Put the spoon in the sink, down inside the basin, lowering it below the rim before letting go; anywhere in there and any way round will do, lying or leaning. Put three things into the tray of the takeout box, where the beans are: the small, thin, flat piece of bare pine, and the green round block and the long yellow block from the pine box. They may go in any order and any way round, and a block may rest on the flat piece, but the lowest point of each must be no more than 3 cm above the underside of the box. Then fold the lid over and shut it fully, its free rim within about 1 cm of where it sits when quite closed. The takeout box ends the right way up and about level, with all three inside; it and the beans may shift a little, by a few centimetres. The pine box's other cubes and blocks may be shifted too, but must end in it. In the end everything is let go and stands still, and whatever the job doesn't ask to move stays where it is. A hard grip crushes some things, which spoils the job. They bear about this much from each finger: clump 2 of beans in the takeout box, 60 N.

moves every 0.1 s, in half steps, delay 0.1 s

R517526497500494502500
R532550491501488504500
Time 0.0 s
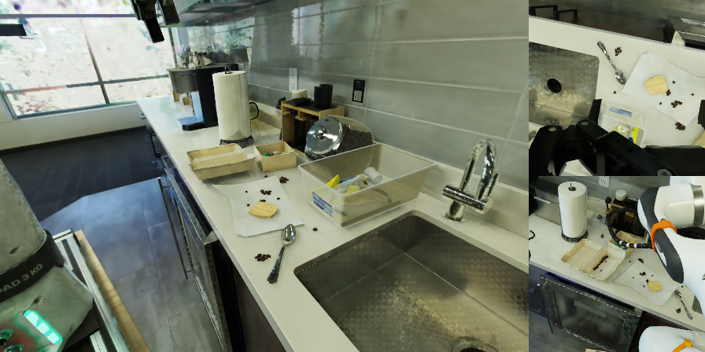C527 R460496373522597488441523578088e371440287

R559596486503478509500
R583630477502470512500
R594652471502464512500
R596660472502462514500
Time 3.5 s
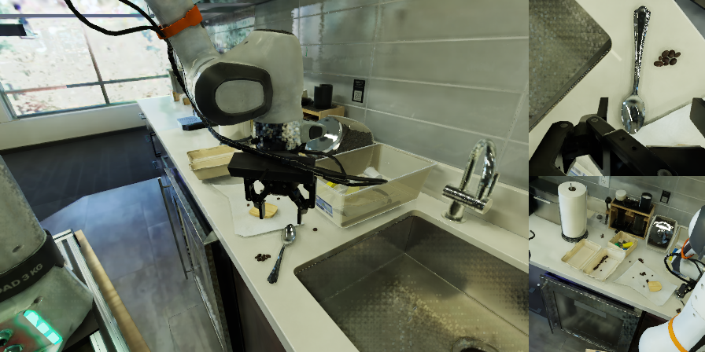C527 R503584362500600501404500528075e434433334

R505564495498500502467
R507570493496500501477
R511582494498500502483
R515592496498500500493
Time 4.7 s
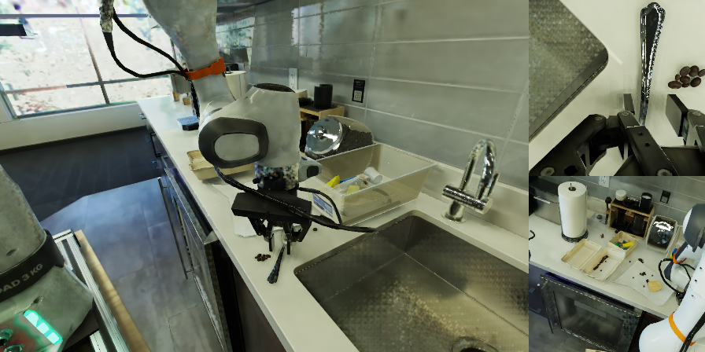C527 R503603362500600500404500528033e447442344

R508510501500500500467
R506508501500500500477
R502506500500500500486
R500504500500500500493
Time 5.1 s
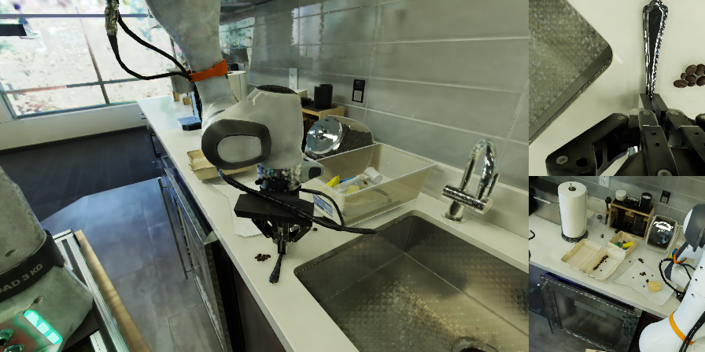C527 R504604362500600500404500528007e448443344

R498504500500500502493
R498504500500500500493
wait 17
R498466498500502502493
R500428498500504502493
R541406472500520502493
R575390452500536502493
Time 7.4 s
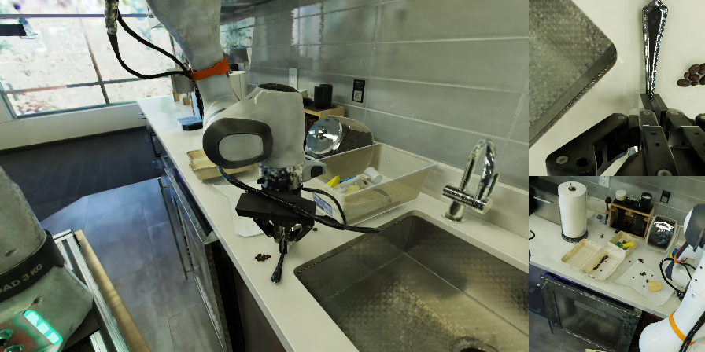C527 R506602361501600500404501529007e447442343

R609410429500546502493
R628436414500550502493
R637466408499550504493
R644488407499550506493
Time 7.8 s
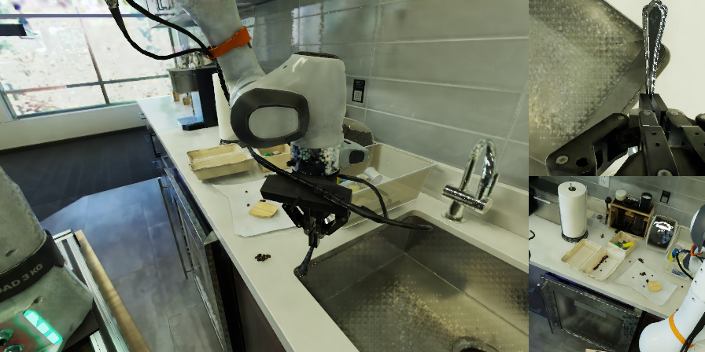C527 R525590349502600501414502551007e448441338

R644518413499552506493
R643542419499554506493
R622584435499546506493
R604620449497538506493
